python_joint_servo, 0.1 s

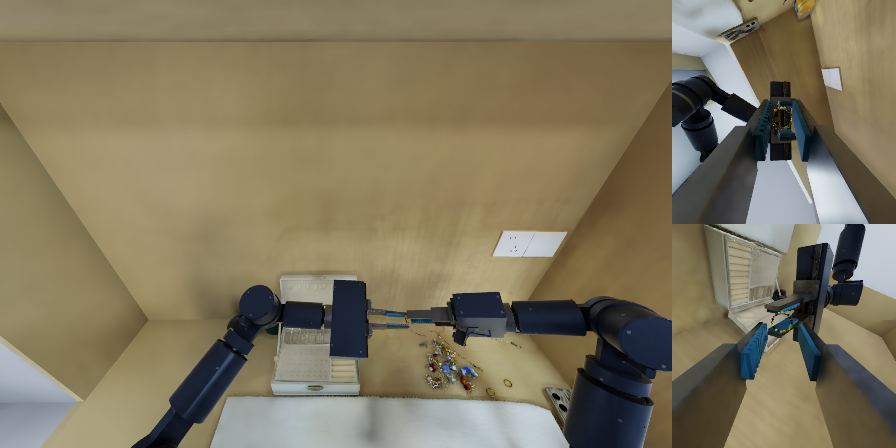R joints 129 -104 94 114 50 -110 32, 466 -175 278, 30 87 -39, -30 48 83, 29. L joints -110 -118 120 -79 -62 61 -93, 470 -149 260, -4 -100 -4, 93 -5 38, 19. Torso joints 556. Base. Camera 145 1 716, 85 0 -52, 0 -100 0
right.servo_j([2.255, -1.823, 1.637, 1.995, 0.870, -1.923, 0.567])
right.gripper.move(0.029)
left.servo_j([-1.913, -2.065, 2.099, -1.381, -1.079, 1.072, -1.620])
left.gripper.move(0.019)
torso.move(0.556)
base.move(0.000, 0.000, 0.000)

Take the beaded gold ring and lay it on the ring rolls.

right.gripper.move(0.028)
left.servo_j([-1.913, -2.065, 2.140, -1.392, -1.013, 1.109, -1.552])
left.gripper.move(0.006)
base.move(0.000, 0.000, -0.001)
